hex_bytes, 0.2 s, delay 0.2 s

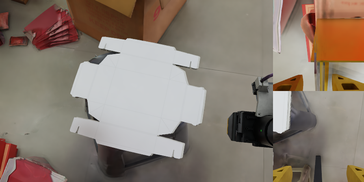R 257 567 118, 3 96 27, 100 0 -9, 56. L -574 947 89, 2 100 0, -100 2 9, 27. Camera 700, 0 94 34, 100 0 0

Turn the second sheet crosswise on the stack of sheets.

8008008008008008006427FC8097F9800800800B34
